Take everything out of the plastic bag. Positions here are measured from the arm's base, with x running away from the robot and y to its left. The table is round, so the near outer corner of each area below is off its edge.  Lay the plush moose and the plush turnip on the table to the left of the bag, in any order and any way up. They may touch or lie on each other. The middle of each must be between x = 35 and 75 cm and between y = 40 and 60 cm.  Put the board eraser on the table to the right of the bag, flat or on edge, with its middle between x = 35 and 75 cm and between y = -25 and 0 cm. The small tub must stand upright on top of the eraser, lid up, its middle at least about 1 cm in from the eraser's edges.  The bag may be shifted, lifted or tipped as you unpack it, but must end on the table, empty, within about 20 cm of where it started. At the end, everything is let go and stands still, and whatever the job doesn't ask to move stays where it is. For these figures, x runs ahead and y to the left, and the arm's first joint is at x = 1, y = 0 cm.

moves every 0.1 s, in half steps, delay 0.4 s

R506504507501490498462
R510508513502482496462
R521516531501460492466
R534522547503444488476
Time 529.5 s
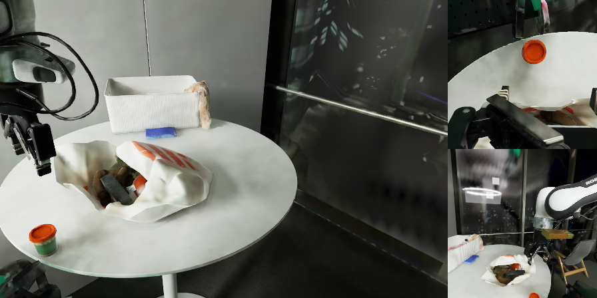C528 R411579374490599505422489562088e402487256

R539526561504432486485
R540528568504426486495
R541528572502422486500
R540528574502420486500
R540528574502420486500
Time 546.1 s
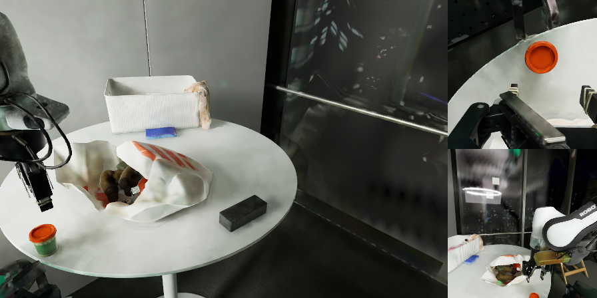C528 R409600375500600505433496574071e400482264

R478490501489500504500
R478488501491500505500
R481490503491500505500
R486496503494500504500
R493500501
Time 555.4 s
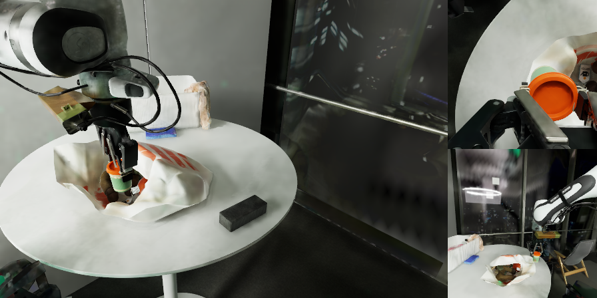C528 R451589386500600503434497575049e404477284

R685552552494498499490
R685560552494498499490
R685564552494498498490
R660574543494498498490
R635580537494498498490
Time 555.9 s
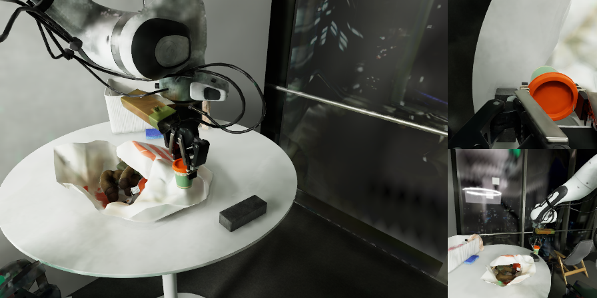C528 R483593395499600503435497576049e421475305

R592576525494496498490
R559568515494496498490
R534548506494498498490
R522528499
R519510495
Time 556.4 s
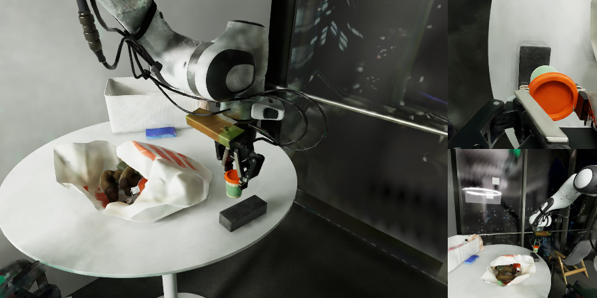C528 R510606402498600502435497576049e441482322

R516498494
R517494492498498495490
R515494491
R513496490
R512496488
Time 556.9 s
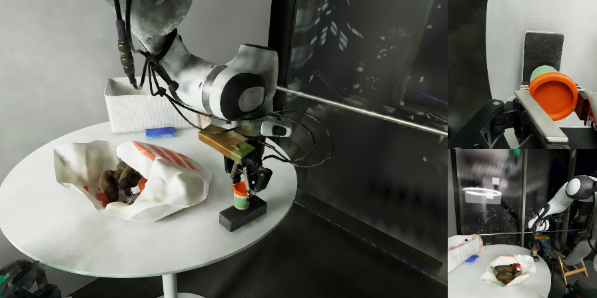C528 R514615405497600501435497576049e448487328

R511496490
R508496491
R505496493
R501496498
hold
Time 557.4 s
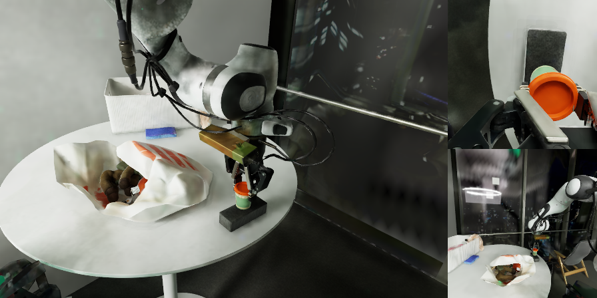C528 R515614405499600501434499575049e448487328

R497498501
R497498501
R496498500
R496498500
R496498500
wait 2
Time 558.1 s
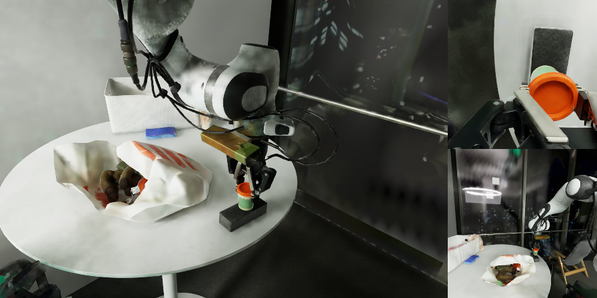C528 R516614404499600500434500575049e448487328

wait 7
R499504497
R498504499
R497508501
R498512504
R498514506
R499516506
R501514507
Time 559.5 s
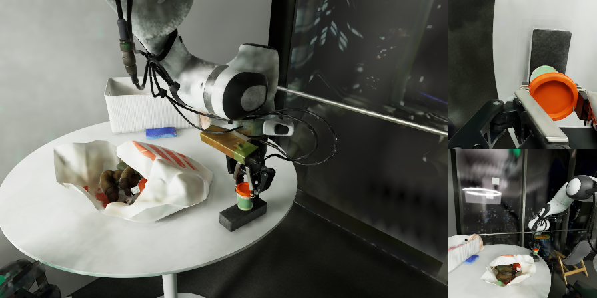C528 R516614404499600500434500575049e448487328

R503514508
R505512509501500498521
R507512509501500498521
R507512509501500498521
R507512509503500499514
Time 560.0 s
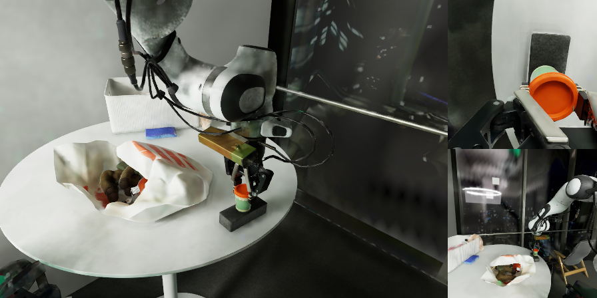C528 R515615403499600499434500575049e448487328

R506512507502500501505
R504510506
R503506503
R503502503
R505498504
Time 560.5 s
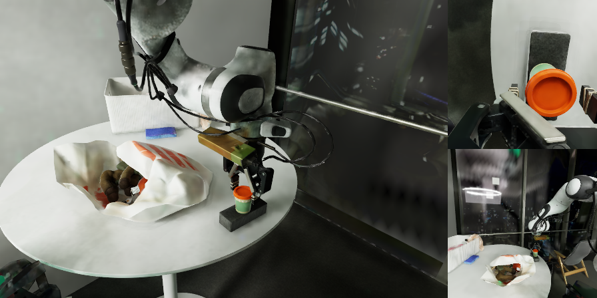C528 R515616404500600500434500575070e448487328

R505496504
R503496503
hold
R500488500
R498474499
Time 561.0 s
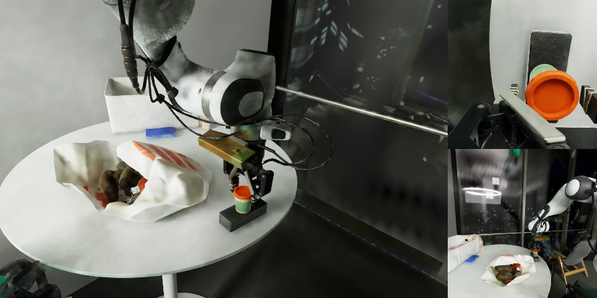C528 R515617404500600500434500575070e448488329

R498444499
R495416496
R463398499499502502495
R432392505500502500495
R384408517501506498500
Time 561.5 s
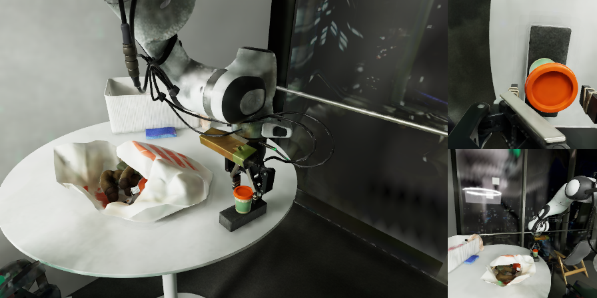C528 R517615406501600501434500575070e447487328

R345426524502508496500
R319444524502510496500
R314452517500510496500
R320454513501512494500
R330454511501512492500
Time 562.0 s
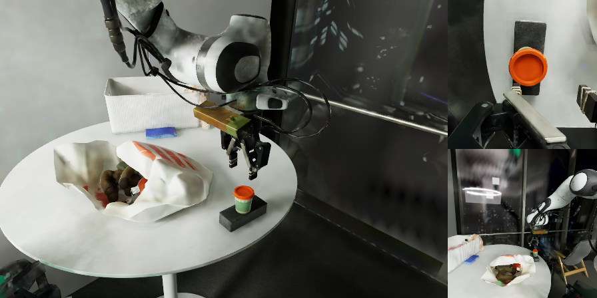C528 R508599412502600503435499576065e440483324

R337452510502512490500
R341454509503512488500
R343462510502512486500
R342472512502512486500
R346502514501512487500
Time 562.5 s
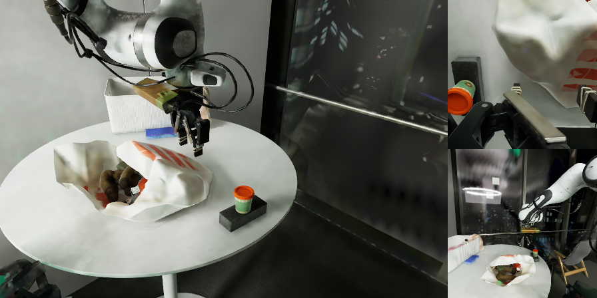C528 R477592421503600505439498579065e429478319

R352530514501512487500
R369552515503512488500
R380566520505510489500
R402566520504508491500
R420560520503508493500
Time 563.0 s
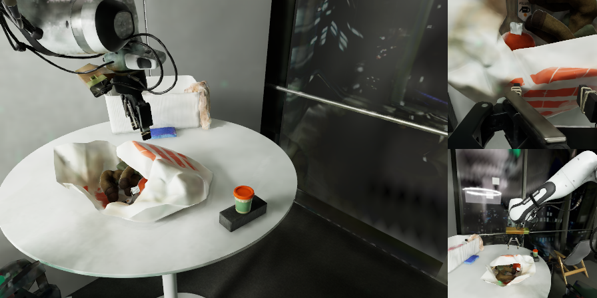C528 R446587429509599508444498583065e421476315

R446544514502506494500
R467530512502504494500
R485514509502504494500
R495504507
R498500504
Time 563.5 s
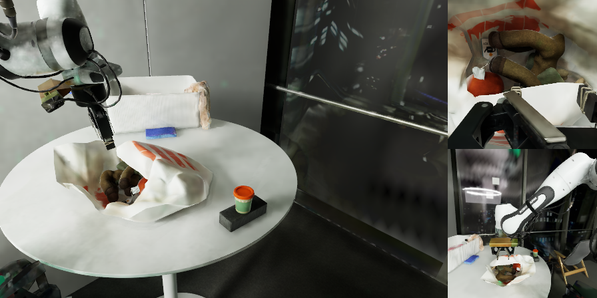C528 R422598433514599509449500586065e419478321

hold
hold
hold
hold
hold
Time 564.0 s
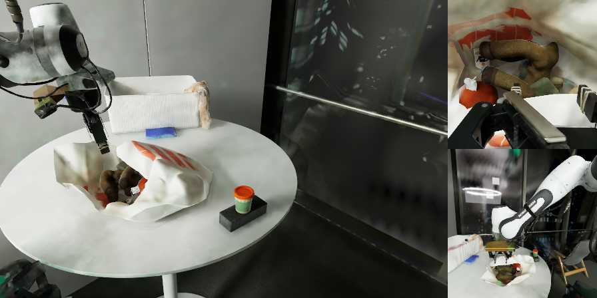C528 R421599434515598509450500587065e420479323

hold
hold
hold
R504518502
R507534505499498502500
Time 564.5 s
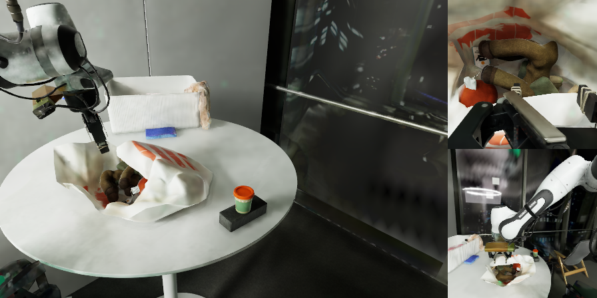C528 R420599434516598509450500587065e420479324

R511568509
R517598512498498506500
R519604511
R518598508
R516580509
R513566510
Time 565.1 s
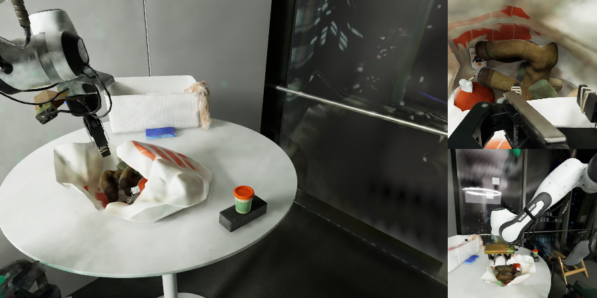C528 R421604435516598510449500586065e421480327

R510548511
R509540510
R507526509
R507518509
R505508509501500498460
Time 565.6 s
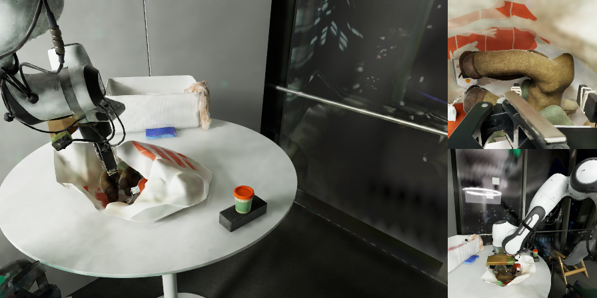C528 R423621436514599509449500586065e426485337

R506502507501500498460
R506500507501502498460
R507500505501502498460
R507500505501502498460
R507500505500500500460
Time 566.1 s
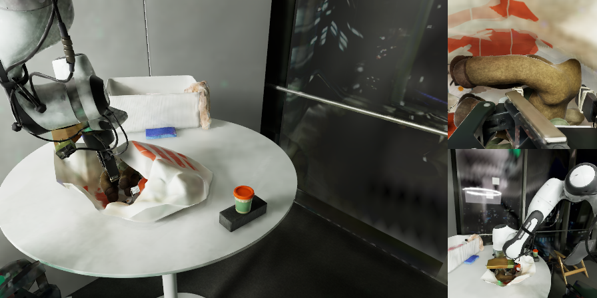C528 R424626437514599509449500586059e428488340

R506500502
R504500502
hold
hold
R491492492493498506490
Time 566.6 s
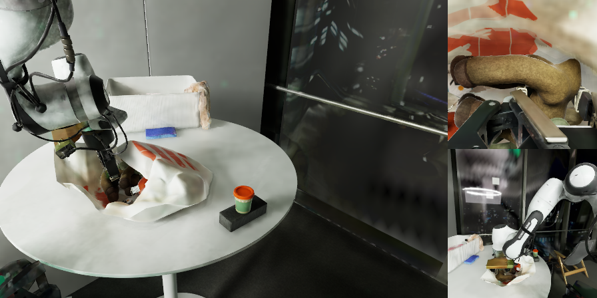C528 R424625437514599509449500586055e427488340

R482480481485498513490
R463456460470500528490
R446434439456500540490
R438412423450498550490
R432398416448496554490
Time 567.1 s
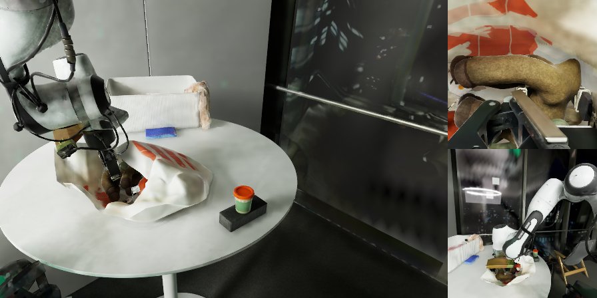C528 R424625437514599509450499586055e428488340

R434392417456496546490
R435388419464496539490
R435386424483496519490
R434382426499496502490
R443386436518498484490
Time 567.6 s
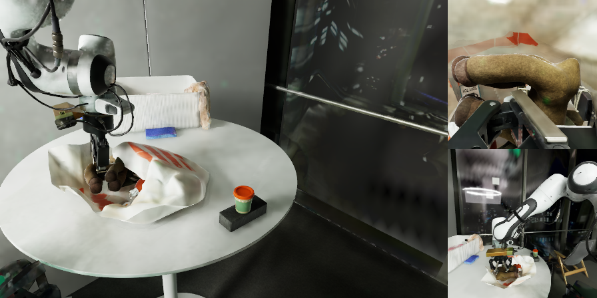C528 R416615428489598483450509586055e429486337

R454396436532500470490
R471420442537502466490
R487442451539506467490
R499466458531506474490
R506482466523506482490
